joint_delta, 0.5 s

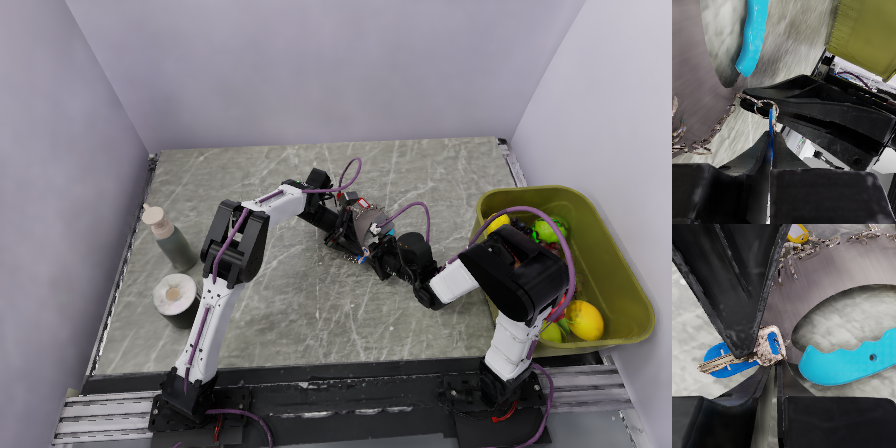R joints 30 105 28 50 -9 -3, 335 -80 25, 69 58 -44, 64 -77 -1, 4. L joints -28 144 110 -43 61 -22, 342 -54 52, -32 -82 -46, -5 -47 88, 4. Camera -141 19 881, 57 -2 -82, -6 -100 -2

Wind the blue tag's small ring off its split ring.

R499522481571500505496 L506486473522498489496
